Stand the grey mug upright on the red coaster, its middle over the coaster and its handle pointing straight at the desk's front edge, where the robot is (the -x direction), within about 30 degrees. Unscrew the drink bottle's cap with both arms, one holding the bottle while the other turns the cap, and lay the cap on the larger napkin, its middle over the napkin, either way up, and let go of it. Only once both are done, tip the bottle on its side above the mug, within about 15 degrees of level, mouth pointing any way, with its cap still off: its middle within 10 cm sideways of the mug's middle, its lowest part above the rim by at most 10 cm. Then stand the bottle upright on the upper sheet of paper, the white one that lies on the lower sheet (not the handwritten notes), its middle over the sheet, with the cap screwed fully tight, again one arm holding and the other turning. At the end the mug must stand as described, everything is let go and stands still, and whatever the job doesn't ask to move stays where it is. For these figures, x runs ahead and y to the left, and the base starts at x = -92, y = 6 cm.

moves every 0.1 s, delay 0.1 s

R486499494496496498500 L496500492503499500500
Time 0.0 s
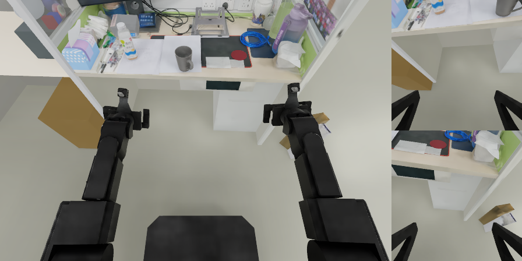C559 R576627352509552585599485498099e581605234 L439632349491555583599515501099e433607231

R473498488492492496500 L491501483505497500500
R469490491495491496500 L491505478503497500500
R469490489495491496500 L490507476503497500500
R468493486493491496500 L489501479505496500500
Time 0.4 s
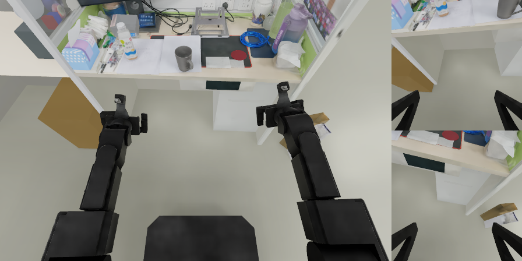C559 R567627348504562578598481511099e581605234 L437632344489549586599515505099e433607225

R469493488495491497500 L490501480504496499500
R470492488495491497500 L491503479504497499500
R468493486493491496500 L492502478505497499500
R469491489495492496500 L492503479504497499500
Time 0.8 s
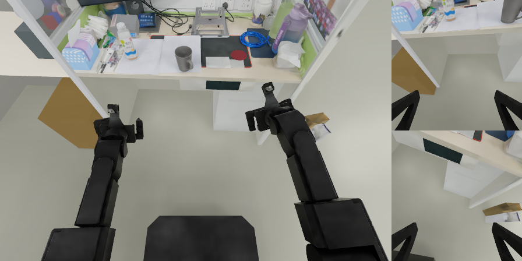C559 R555627342498572570594477526099e581605235 L433631337485542589598515510099e433607217

R466490491495491497500 L493504478504496499500
R462491489493490497500 L492502478505496498500
R466488494496491499500 L495503479504497498500
R465486494497491499500 L495505478504496498500
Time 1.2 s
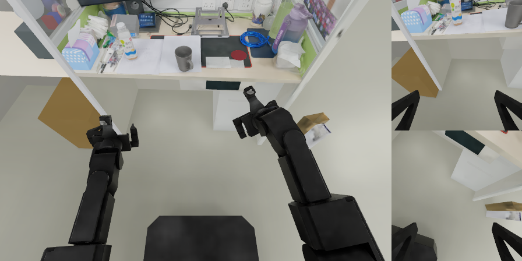C559 R543626337495579561588476540099e579606238 L429632330482536592598514514099e434606209

R464489490494491497500 L495503477505496498500
R465489492495491498500 L496505478504496498500
R463488493495491499500 L494505478503496499500
R464489490494491498500 L494504478504496498500
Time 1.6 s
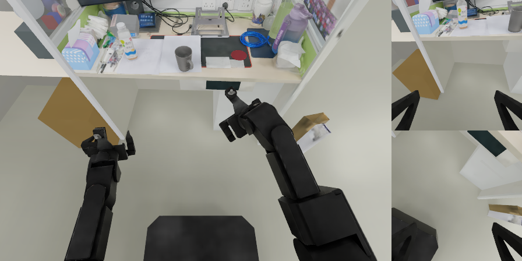C559 R533625332494587550581476553099e575606242 L427632323478529593597512519099e435605202

R465489492495491499500 L494504479504497498500
R463489491495491499500 L494505477504496498500
R464490491493491498500 L493504476505496498500
R464492491494491499500 L495506478503496498500
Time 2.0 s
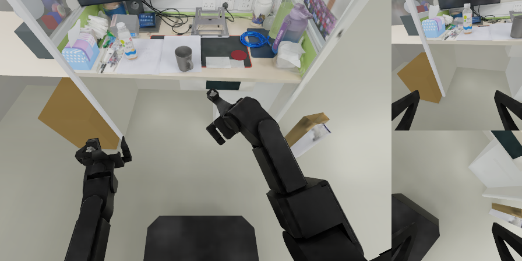C559 R520623327492592539573479565099e572603251 L423631316475521595597509523099e436603196

R465493492494491499500 L494506477503496498500
R466498488491491497500 L493503477505496498500
R488502495496488486500e550434593 L493506478503496499500
R486502495495489488500e515440575 L493508477503496498500
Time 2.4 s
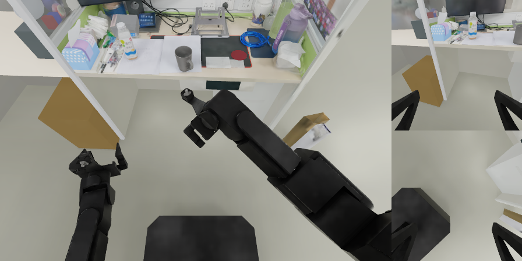C559 R507619323489595528564485575099e577592271 L420632309472514595596508527099e438602190

R471502486491489492500 L494506476504496498500
R473502487493490494500 L494508477502496499500
R470499491494491495500 L494510475502496498500
R470499490492492496500e471470532 L493508477503496498500
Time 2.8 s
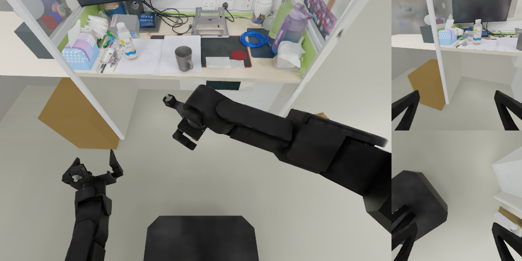C559 R497619318493598516554490584099e577576291 L418630304469507595595505531099e439600186

R472496495495492495500 L493510477502496498500
R484497500499496497500 L496511483500497498500
R486501497497497498500 L498510486500497498500
R487503494495496497500e483480515 L498507486501497498500
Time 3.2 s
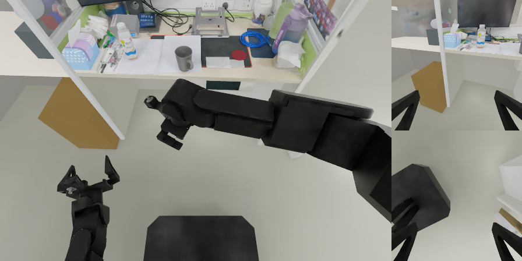C559 R488618314496600507545495589099e568566300 L415630298466502594594503534099e440599182

R484500497497496498500e480476517 L498509485500497498500
R487494504501497498500 L498510485
R490499499498498498500 L498509487499498498500
R491502496498498498500e486485509 L498508488
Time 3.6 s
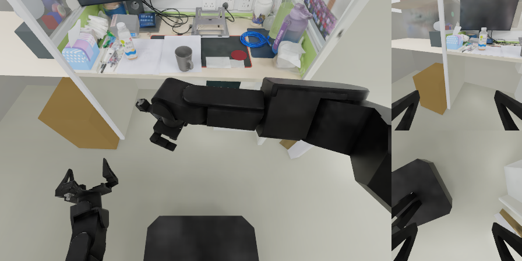C559 R484616314498600503540498591099e563560304 L414631295465500594594501535099e440598181

R491502497498499499500e486480511 L498508489500498499500
R493498503501497498500 L498508489
R491497502499499499500 L499509489499498498500
R492500499e488485507 L499508490
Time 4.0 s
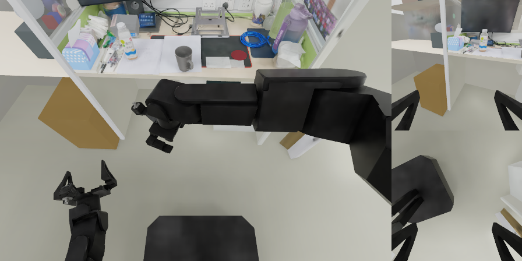C559 R482617312500600500538500592099e559555307 L413631294464498593593501536099e440598180

R494500500e491485506 L500508491
R500498506503499498500 L500507492
R498500503 L501507493
R497500501 L501507493
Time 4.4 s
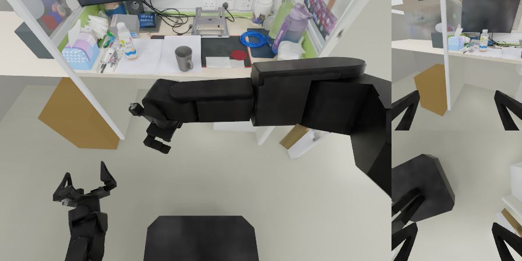C559 R481617311501600499537501593099e557552308 L413631294464498593593501536099e440597180

R497501501 L501507493
R497500501 L500506494
L500503497
hold
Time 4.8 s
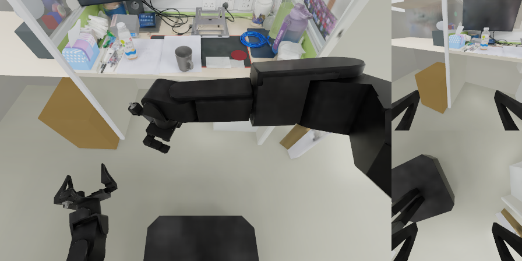C559 R480617312501600500537500593099e557552309 L413633292463500593593500537099e441597180

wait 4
B505501499
B509503498
B514504497
B518506496
B520507496
B520507495
